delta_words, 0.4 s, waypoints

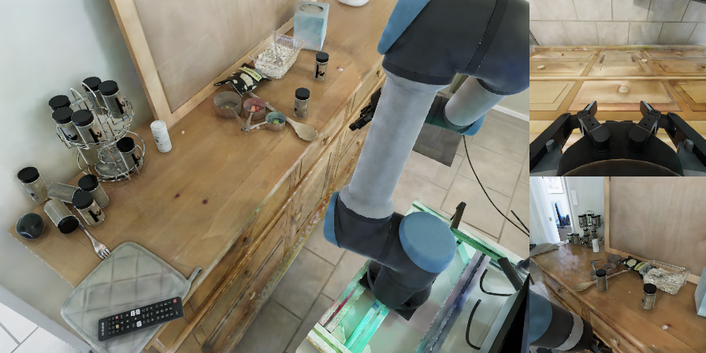R 311 816 889, -40 88 27, -56 1 -83, 85. Camera 1054, 0 78 62, 100 0 0

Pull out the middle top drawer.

R left 53 down 96 away 12 tipaway 2 ccw 1 tipleft 4
